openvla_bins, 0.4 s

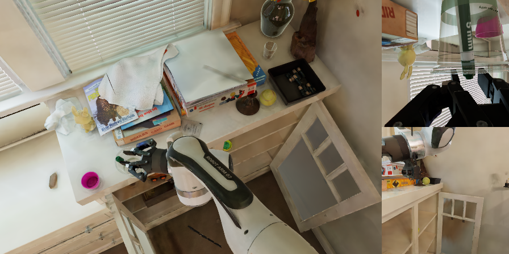R -206 99 912, -91 -2 41, -22 87 -43, 32. Camera 979, -1 -45 -89

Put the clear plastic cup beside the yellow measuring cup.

134 126 114 129 133 126 91
